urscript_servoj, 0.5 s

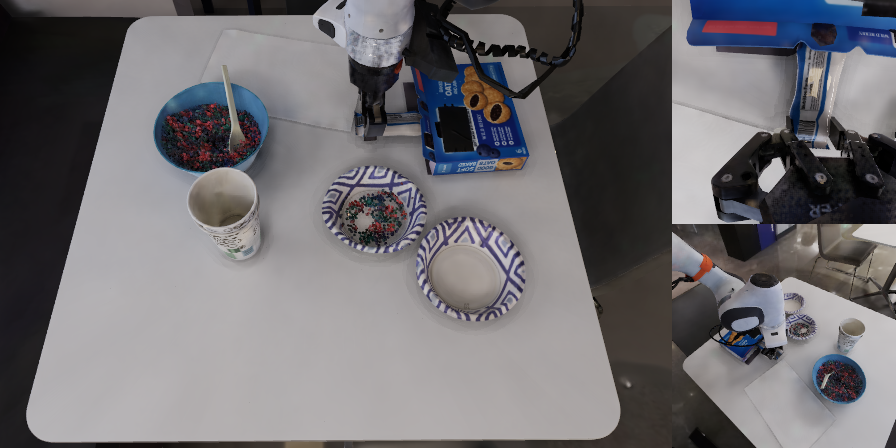R joints 19 44 -29 -115 40 150 53, 564 -116 23, -1 0 -100, 100 -2 -1, 45. Camera 1069 -230 669, -45 5 -89, 12 99 0
servoj([0.3352, 0.7657, -0.5013, -2.0115, 0.6942, 2.6183, 0.9186])
rq_move(127)

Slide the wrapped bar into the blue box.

servoj([0.4194, 0.7689, -0.4820, -2.0358, 0.7121, 2.6563, 0.9853])
rq_move(128)
